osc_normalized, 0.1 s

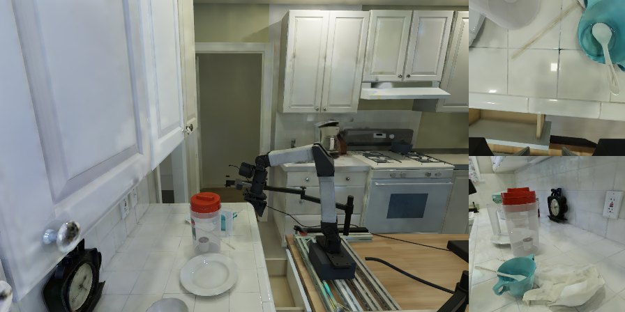R 289 -130 337, 24 8 -97, 0 -100 -9, 40. Camera 464 861 871, -6 -96 -26, -100 6 0

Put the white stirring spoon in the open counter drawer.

[0.030, -0.045, 0.008, -0.001, -0.007, -0.003, -0.09]
